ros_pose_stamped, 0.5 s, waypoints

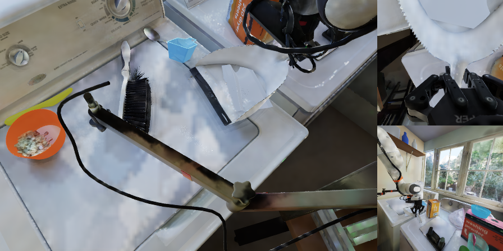R 180 -421 49, -17 2 -99, 19 -98 -5, 26. Camera 566 -62 533, -13 -44 -89, -96 28 0
pose: {position: {x: 0.1799, y: -0.4213, z: 0.0492}, orientation: {x: -0.992, y: -0.096, z: 0.083, w: 0.018}}
gripper: {position: 0.0261}

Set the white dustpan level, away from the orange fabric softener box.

pose: {position: {x: 0.1790, y: -0.4314, z: 0.0712}, orientation: {x: -0.979, y: -0.118, z: 0.163, w: -0.012}}
gripper: {position: 0.0003}
